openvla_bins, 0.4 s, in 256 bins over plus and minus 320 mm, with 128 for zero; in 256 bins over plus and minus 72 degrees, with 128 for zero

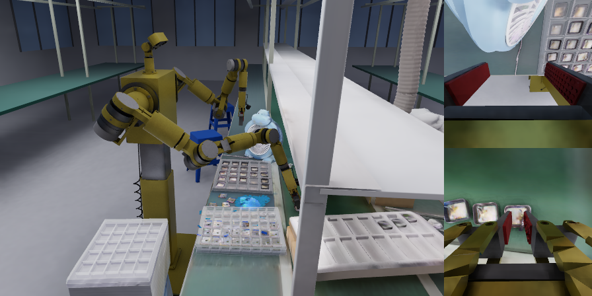R 338 250 1463, 38 86 33, 3 34 -94, 20. L 116 -148 1989, -2 94 34, -12 34 -93, 83. Camera 761, 0 -94 -34

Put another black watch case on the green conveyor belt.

128 130 128 128 128 128 56 128 128 128 128 128 128 255
